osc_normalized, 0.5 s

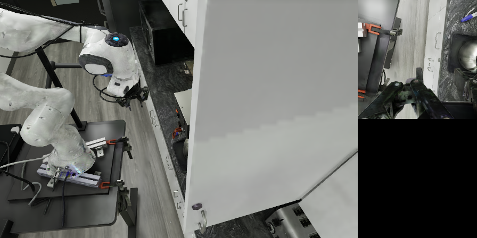R 302 99 495, 1 14 -99, 96 27 5, 48. Camera 438 -577 1162, 5 66 -75, 100 -8 0

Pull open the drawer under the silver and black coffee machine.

[0.084, 0.011, -0.328, 0.149, 0.021, -0.527, 0.14]
